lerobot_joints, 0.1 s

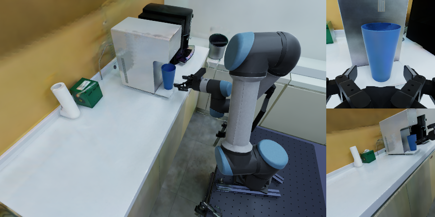R joints -244 -63 137 -228 -42 -19, 500 -307 110, 93 -23 -28, -24 -97 0, 85. Camera 258 482 753, 27 -62 -73, -92 -40 0
{"j1.pos": -244.4, "j2.pos": -63.5, "j3.pos": 137.0, "j4.pos": -228.5, "j5.pos": -42.0, "j6.pos": -19.1, "grip.pos": 99}

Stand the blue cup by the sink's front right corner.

{"j1.pos": -244.9, "j2.pos": -61.0, "j3.pos": 136.7, "j4.pos": -232.3, "j5.pos": -40.9, "j6.pos": -18.0, "grip.pos": 100}
